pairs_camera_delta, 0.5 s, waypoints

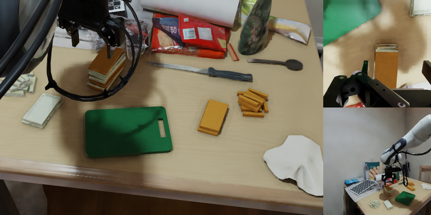R -154 -130 913, -8 65 75, -93 -32 18, 82. Camera 743, 8 -65 -75

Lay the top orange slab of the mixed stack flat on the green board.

position x=+20 y=+7 z=+71 rotation rx=+0.1 ry=+0.0 rz=-0.4 grip=-1
